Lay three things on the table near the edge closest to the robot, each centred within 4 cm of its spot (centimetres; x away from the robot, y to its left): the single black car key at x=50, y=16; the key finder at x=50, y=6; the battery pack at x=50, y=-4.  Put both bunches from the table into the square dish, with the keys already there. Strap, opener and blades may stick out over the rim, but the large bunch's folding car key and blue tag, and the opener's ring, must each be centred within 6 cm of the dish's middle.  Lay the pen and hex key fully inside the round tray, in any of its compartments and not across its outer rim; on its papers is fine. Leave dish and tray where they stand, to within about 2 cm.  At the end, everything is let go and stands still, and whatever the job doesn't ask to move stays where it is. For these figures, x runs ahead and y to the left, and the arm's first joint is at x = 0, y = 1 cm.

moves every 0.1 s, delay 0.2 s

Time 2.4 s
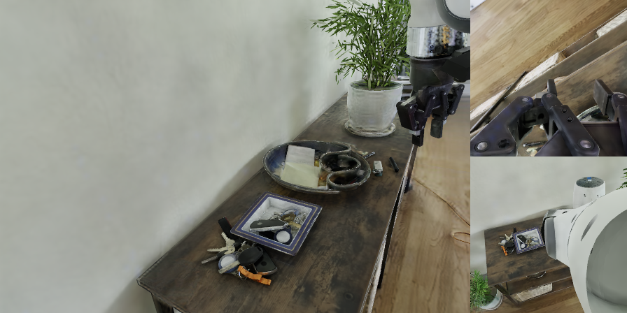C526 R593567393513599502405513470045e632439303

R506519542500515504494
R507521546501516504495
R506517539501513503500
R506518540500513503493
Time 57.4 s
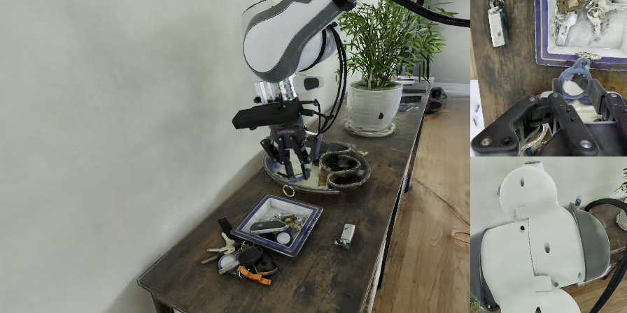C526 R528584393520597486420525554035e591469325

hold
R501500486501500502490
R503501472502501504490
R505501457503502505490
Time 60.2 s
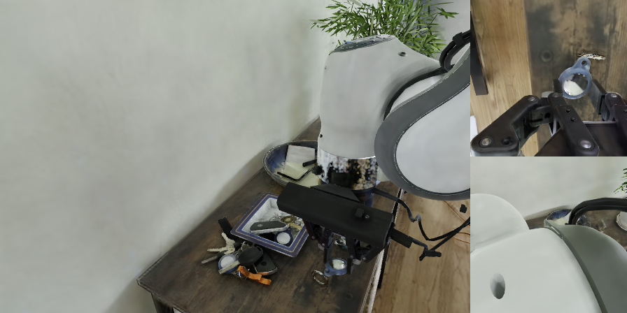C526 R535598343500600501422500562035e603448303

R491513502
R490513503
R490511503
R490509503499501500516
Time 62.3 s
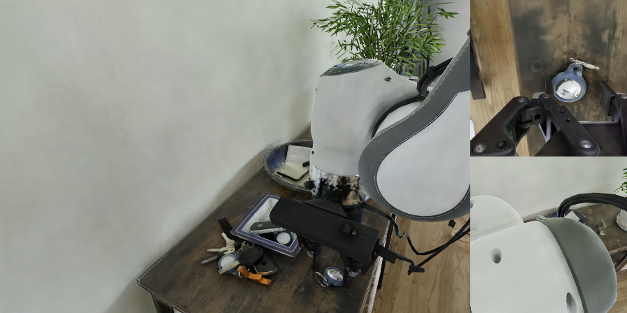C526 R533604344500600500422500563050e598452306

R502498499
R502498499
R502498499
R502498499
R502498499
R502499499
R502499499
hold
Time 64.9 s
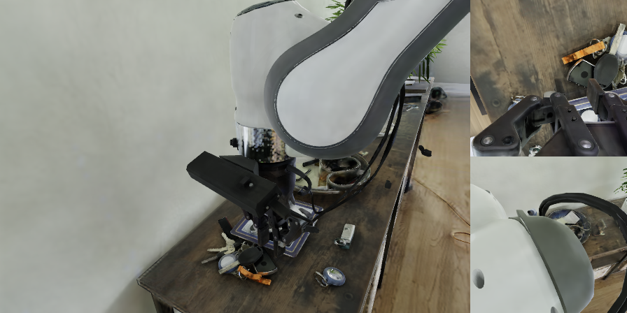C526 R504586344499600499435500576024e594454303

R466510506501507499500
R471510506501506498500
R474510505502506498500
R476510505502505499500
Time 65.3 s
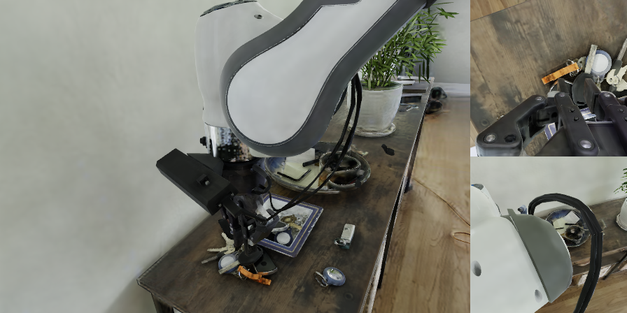C526 R495586345499600498440501580024e589459304

R478510504502505499500
R480510504502505499500
R481510504502505499500
R481510504502504499500
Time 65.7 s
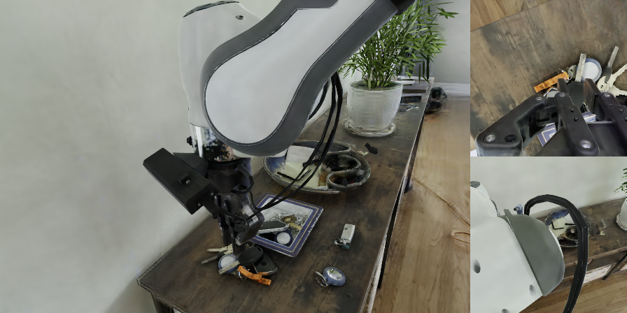C526 R491586345499600498442501582024e587461304

R483510503502504499500
R486510503501503499500
R489510503501503499500
R490510503502503499500
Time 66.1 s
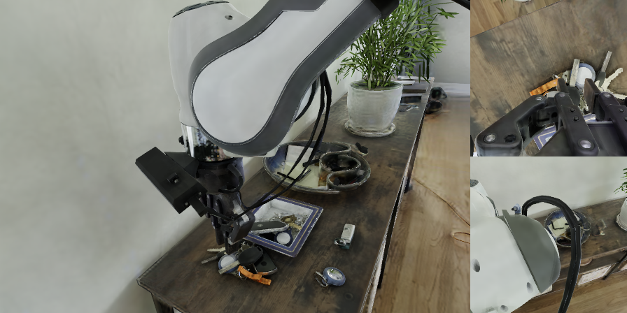C526 R489586345499600499443501582024e585462305

R491510503502502499500
R492511502502502499500
R493510501
R495508501
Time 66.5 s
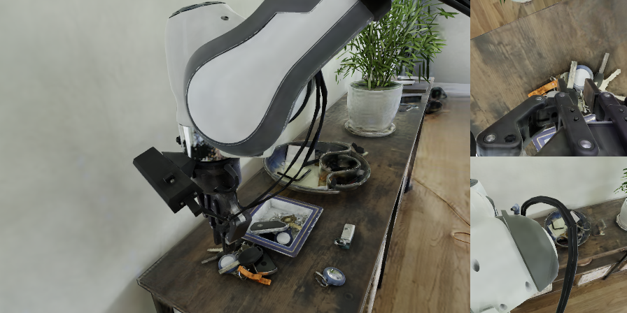C526 R487586346499600499444500583024e584464305

R496504502
R498500502
R500498502
R502497501
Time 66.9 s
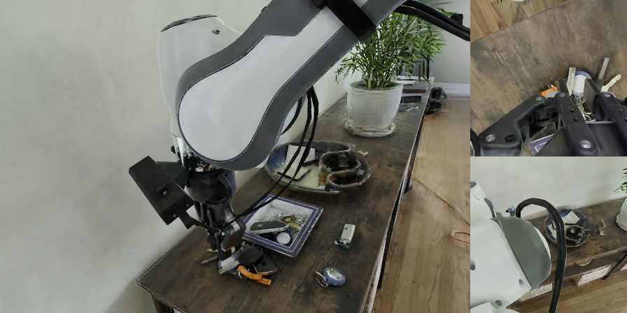C526 R486589346500600500445500584024e582466304

R502498500
R503498499
R503498499
R503498499
R502498499
R502498499
R502498499
R500509500500502500500
R499519500500504500500
R499520500500504500500
R497523501
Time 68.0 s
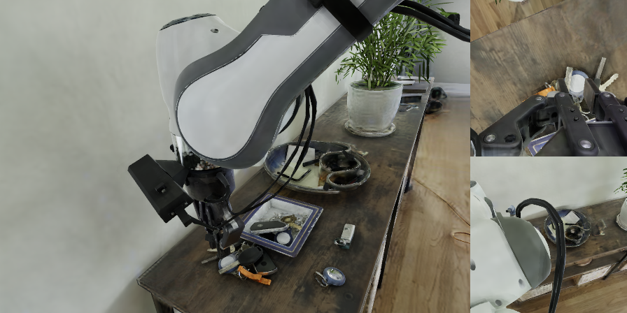C526 R486589346500600500446500584024e582466304

R495524502
R493524502
R491523503
R490520503
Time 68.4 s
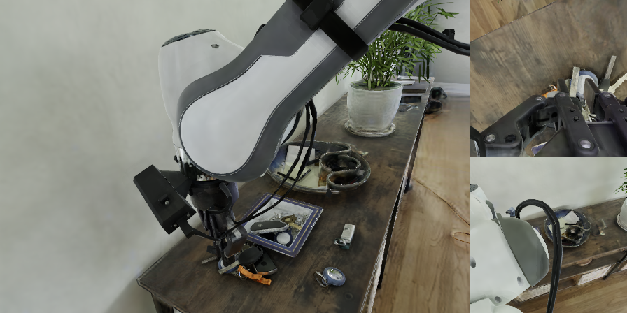C526 R487593346502600499448502585024e581468305

R490518503
R489517503500501503500
R489516503500501503500
R488517503500501503500
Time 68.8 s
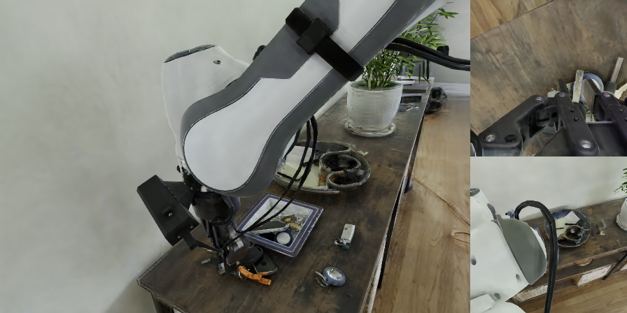C526 R488597346503600500448502585024e579470305

R488518503500501503500
R488516503500501503500
R488513503500501504500
R488510503500501504500
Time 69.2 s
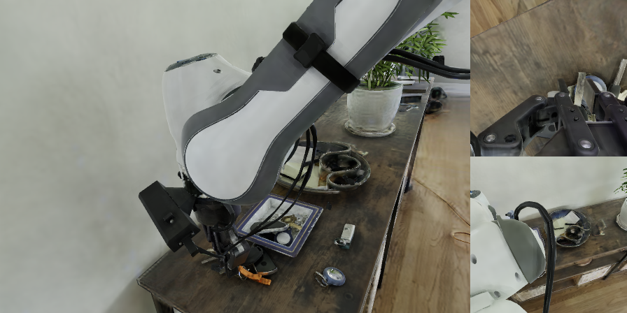C526 R488600346503600500448502585024e578471305

R488508502500501504500
R489508502500501503500
R489508502500501503500
R491508501
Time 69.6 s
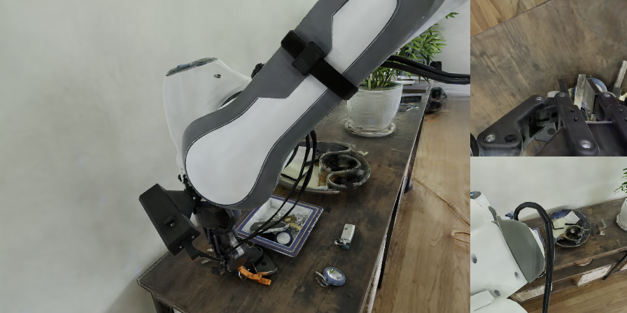C526 R487601346503600500448501585024e578472305

R493506501
R496504500
R499503500
R500503500
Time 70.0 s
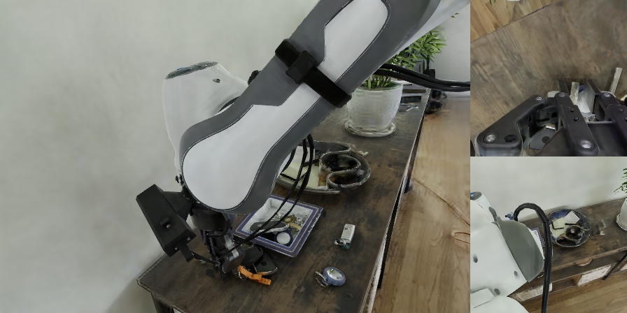C526 R485602346501600500448500586024e577473306

R501501500
R502501500
R502501500
R502501500
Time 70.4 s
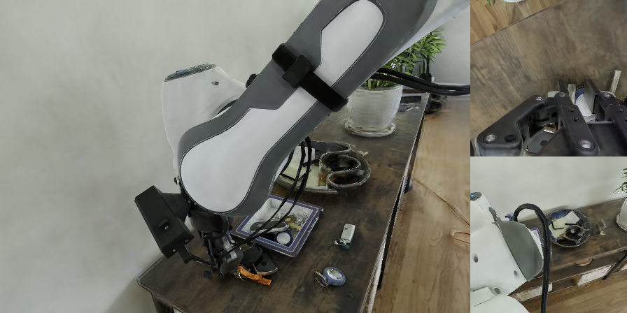C526 R484603346500600500449500586024e577474306

R502500500
R502500500
R502500500
R502500500
R502500500
R502500500500500500476
R502500500500500500476
R503501499500500500478
R502501498500500500488
R501499498500500500493
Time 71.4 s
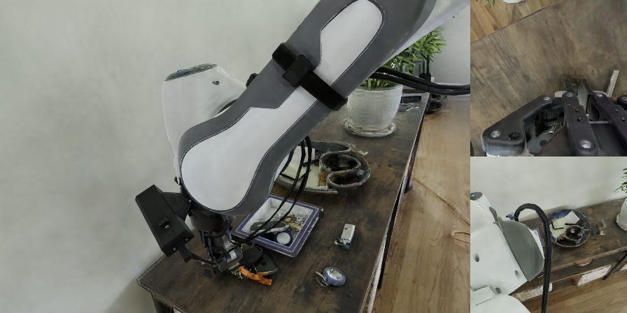C526 R484603347500600500449500586010e577474306

R501499498500500500493
R501499498500500500493
R501499498
R501499499
R501498499
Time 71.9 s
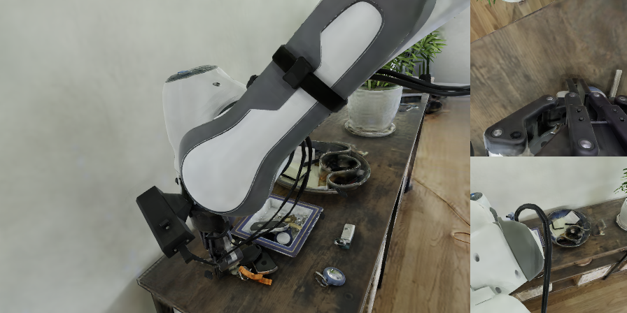C526 R485603347500600500449500586007e577474306

R500498500
R500492500
R500486500
R500477500
R500469500
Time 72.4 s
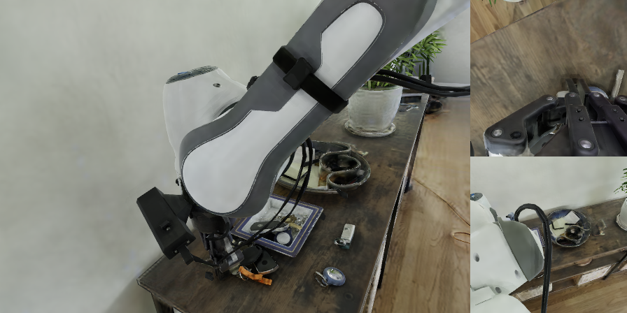C526 R485603346500600500449501586007e577474306

R501462500
R504458499
R505466499
R506477499
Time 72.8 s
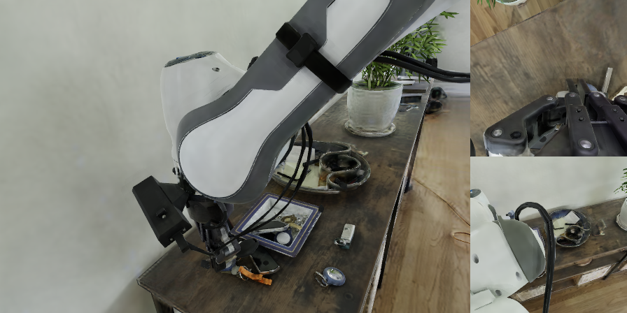C526 R484597347499600500449499586007e578471306

R506487499
R506493500
R505494500
R504493500
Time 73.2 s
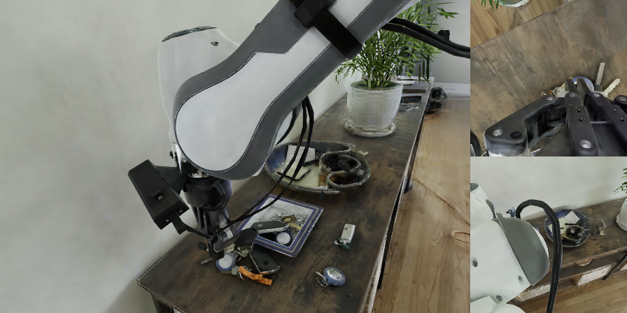C526 R484592346498600500449500586007e580468305

R503493501
R502493501
R501495502
R500498502
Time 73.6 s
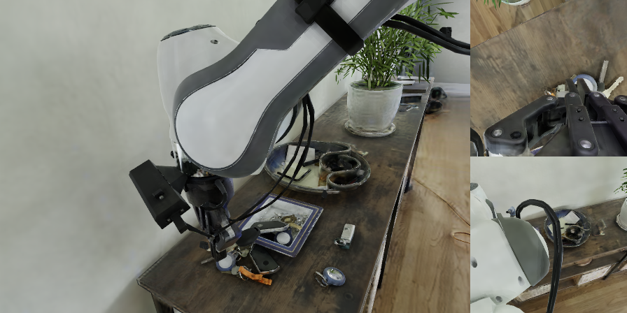C526 R485591346500600499449501586007e581468305

hold
R500502501
R500502501
R499502500
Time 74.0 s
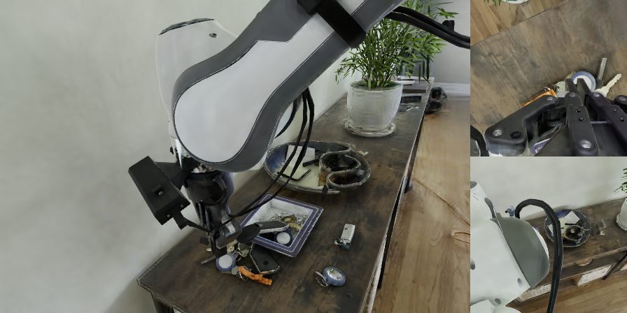C526 R485590346500600500448500586007e581467304

R499502500
R499502500
R499502500
R499502501
R499502501
R507502491500492500493
R515502481500485500493
R523501470500478501493
R528497463500474502493
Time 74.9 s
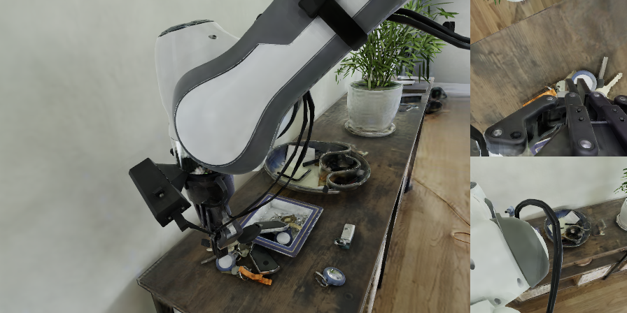C526 R487591345502600500445501584007e582466304

R531494460499472503493
R534491459499471503493
R535491459499470503493
R535491460499470503493
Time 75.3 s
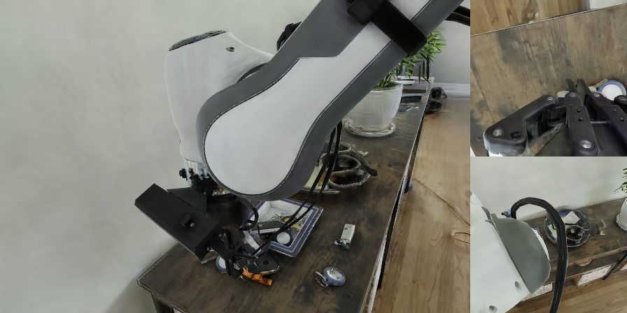C526 R494593335503600500426502567007e585461301

R535491460499470503493
R535492461500470504493
R534493461500470504493
R534495462500470504493
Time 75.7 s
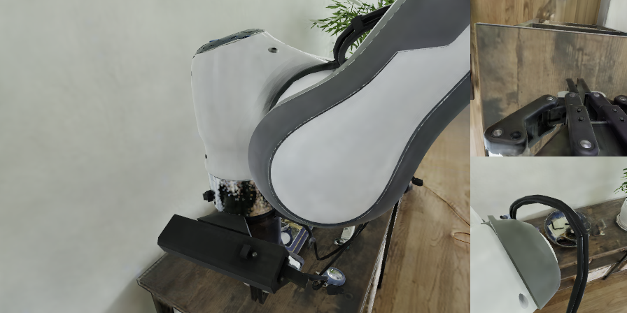C526 R502593324503600500412503547007e591456299

R524494473499478503493
R520501478500485503493
R515506483500490504493
R512510485500492504493
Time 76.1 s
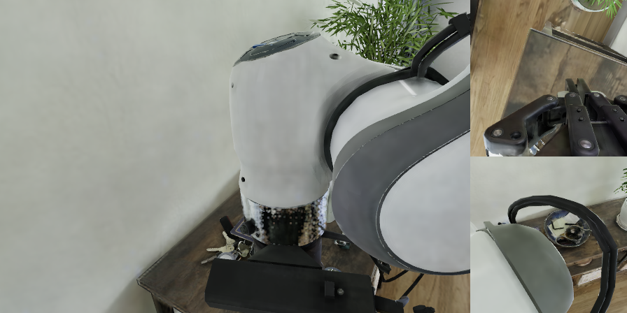C526 R511593314503600500403503524007e596451296

R508513489500494504493
R503512494500495503493
R498512497500496503493
R495511499499497503493
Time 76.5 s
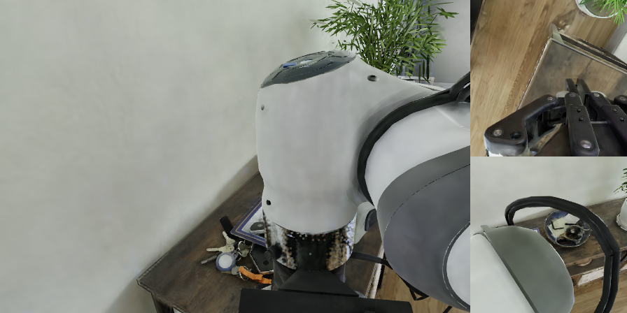C526 R516597310503600500402503518007e597451295

R494511500499497503493
R493510500499497503493
R493510500500498503493
R492510501500498504493
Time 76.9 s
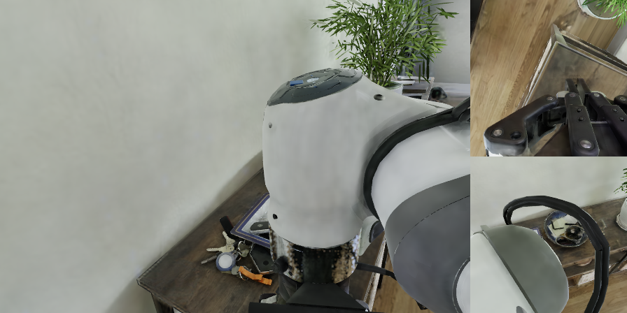C526 R517601309503600500402503517007e595452296

R492508501500498504493
R492505501500498503518
R493503502500498503518
R492500502500498503518
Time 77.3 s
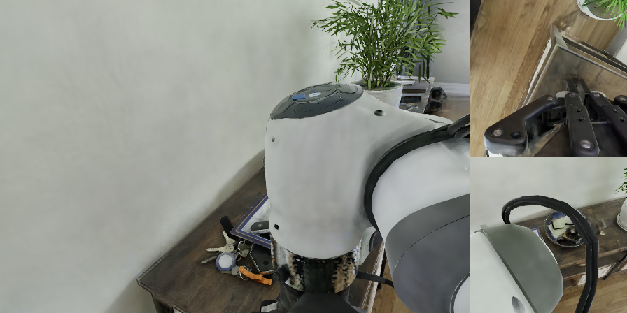C526 R517603309503600500402503517007e593453296

R492500502500498503509
R492500502500498503500
R494500502
R496501501
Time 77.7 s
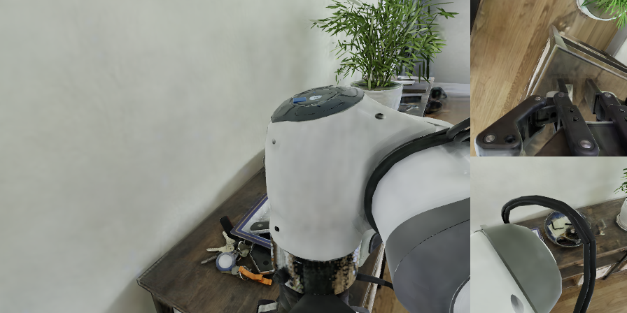C526 R516603309501600500401501517025e593453296

R498501501
hold
hold
hold
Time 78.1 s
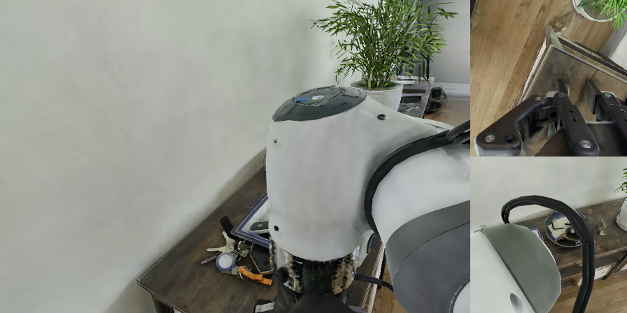C526 R515604309500600500401500515025e593453296

hold
hold
hold
hold
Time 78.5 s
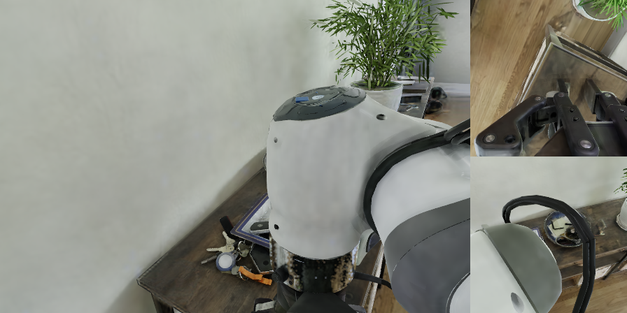C526 R515604310500600500401500515025e593453296

R499486501
R499472503
R499468508500495500500
R501466511500490499500
R503471513500484498500
R504478515499479497500
